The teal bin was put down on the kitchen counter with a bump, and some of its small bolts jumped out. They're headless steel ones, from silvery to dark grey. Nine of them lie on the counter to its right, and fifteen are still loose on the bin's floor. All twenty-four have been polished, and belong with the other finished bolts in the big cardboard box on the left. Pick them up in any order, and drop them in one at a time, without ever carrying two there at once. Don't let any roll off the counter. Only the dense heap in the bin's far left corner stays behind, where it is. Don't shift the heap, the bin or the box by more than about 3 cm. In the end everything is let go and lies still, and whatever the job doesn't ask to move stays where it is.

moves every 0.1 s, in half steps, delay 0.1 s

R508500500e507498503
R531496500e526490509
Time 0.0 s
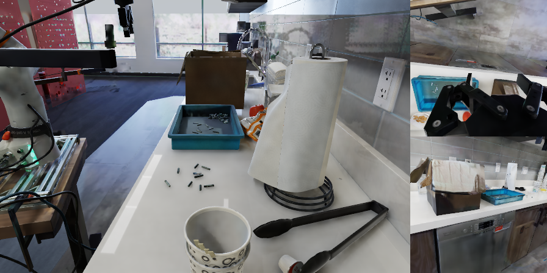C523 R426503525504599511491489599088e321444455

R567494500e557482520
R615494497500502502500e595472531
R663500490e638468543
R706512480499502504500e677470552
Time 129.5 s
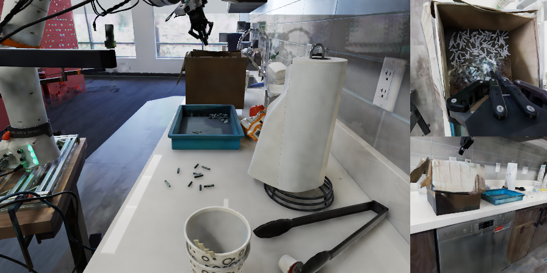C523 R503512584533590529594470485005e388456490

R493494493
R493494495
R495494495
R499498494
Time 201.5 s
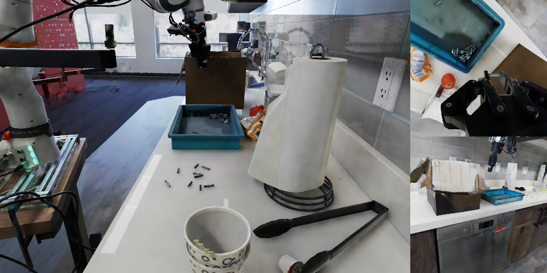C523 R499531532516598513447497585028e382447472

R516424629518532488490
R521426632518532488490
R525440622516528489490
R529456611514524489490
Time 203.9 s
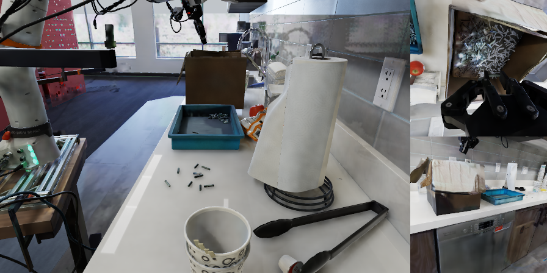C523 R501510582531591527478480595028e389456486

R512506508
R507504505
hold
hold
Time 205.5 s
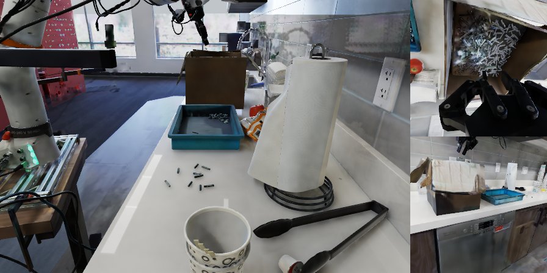C523 R504511583533591526479480596038e390456487

R482502402498514513500
R473506387499514516500
R466508386499512516500
R461516389497512517500
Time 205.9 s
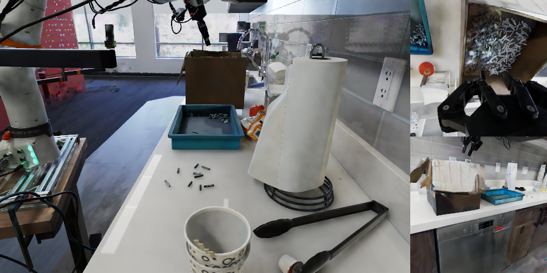C523 R505511572532592524487480597041e388454483

R459526392497512517500
R459532400499510516500
R460544404499512516485
R460552408499512516485
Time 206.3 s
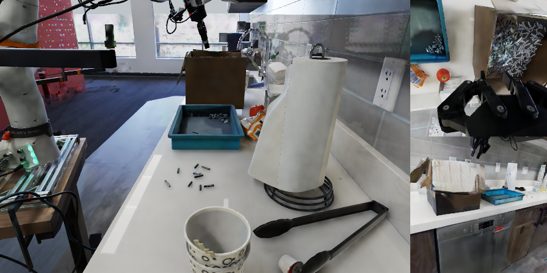C523 R504514557529594520496480598039e384450478

R463554413499512514489
R466558417501512514500
R469558420501514514500
R471556424502516512500
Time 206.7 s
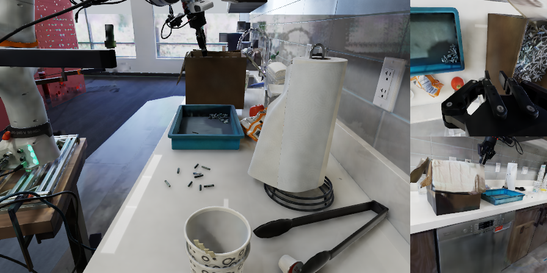C523 R502522544523596516504483598026e382448475

R474556426502516512500
R474556426502518512500
R474554428502518512500
R476554427502518510500
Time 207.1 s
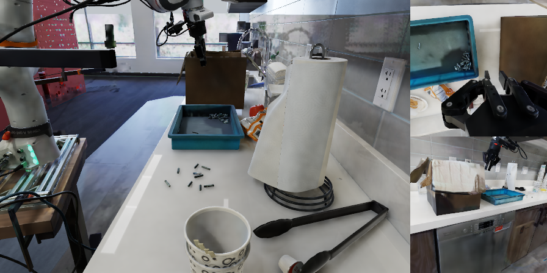C523 R500531533519597513514485598026e381447473

R476554427502518510500
R477552431502518510500
R477554431502520510500
R479554431502520510500
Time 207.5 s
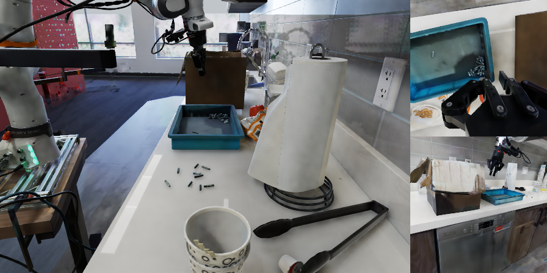C523 R499540521514599509524488596026e381447471

R479552433502518510500
R479554433501518508500
R481556432501518508500
R484556434501518508500
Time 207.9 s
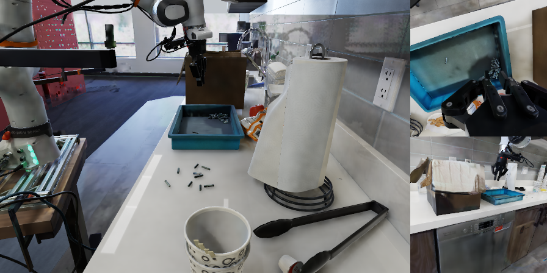C523 R497548510510599506533491594026e382447469

R484558434500518508500
R487560433500518508500
R490560437499516506500
R494566436499514506500
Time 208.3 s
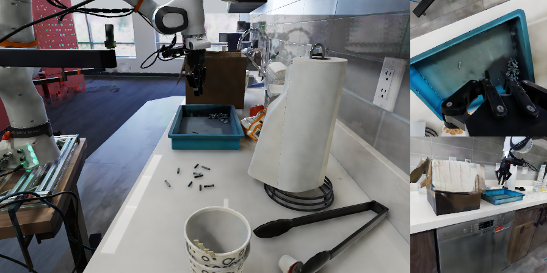C523 R495556498506600504542494591026e383447468

R494570436499514506500
R494568438499514506500
R495572440499514504500
R497574440499512504500
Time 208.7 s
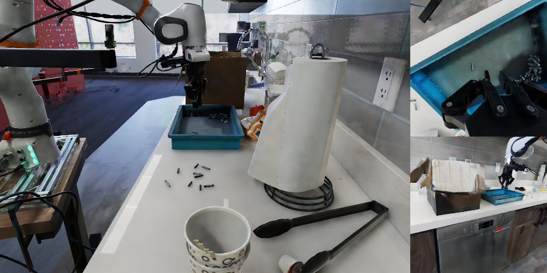C523 R494565488503600502548497587026e386449467

R496574444499510504500
R497572454499510504500
R500566465498508502500
R500558478500506502500
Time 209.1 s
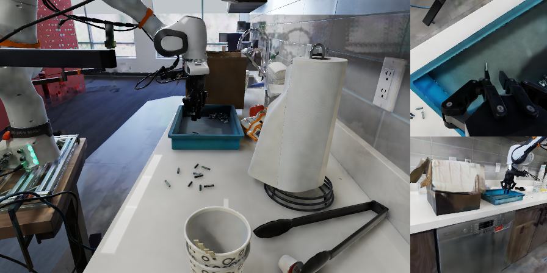C523 R493575479500600500554500584026e390451466

R501548486
R500536492
R501530496
R502526500
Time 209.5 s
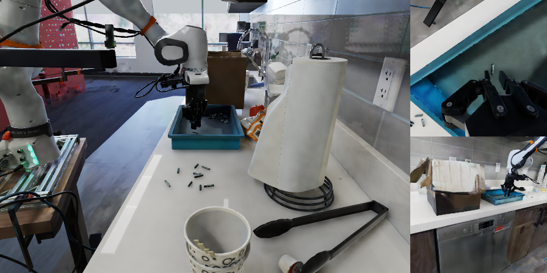C523 R493582476500600499555501583026e393453466

R500526502
R500526502
R500526502
R500524502
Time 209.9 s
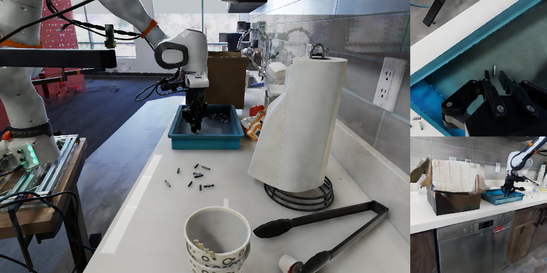C523 R493585476500600499555501583026e394454466

R500522502
R500516502
R500512502
R501510504
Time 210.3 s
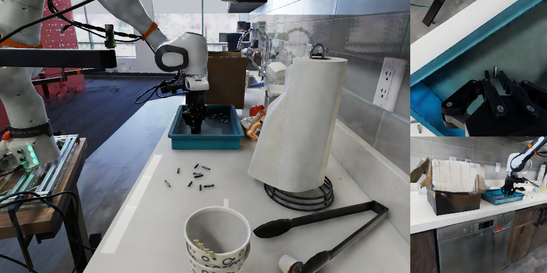C523 R493587476500600499555501583026e395454466

R501508504
R501508504
R499506504
R499504506
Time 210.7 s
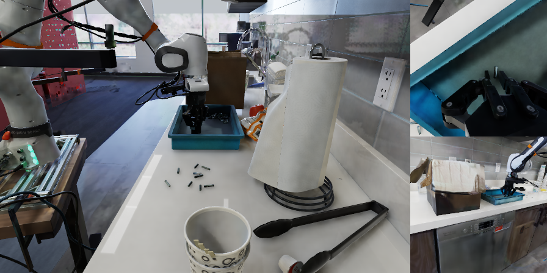C523 R493587475500600499556501583026e396455466

R499500504
R499500504
hold
hold
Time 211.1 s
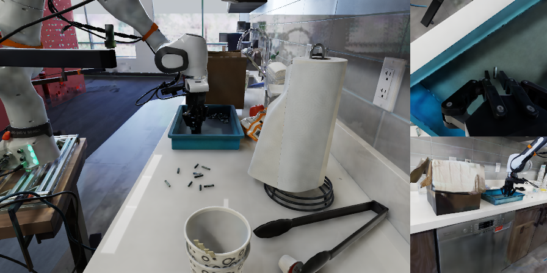C523 R493588476500600500556500583026e396455466

R498500502500500500475
R498500502500500500475
R498500502498500500478
R500500500498500500488
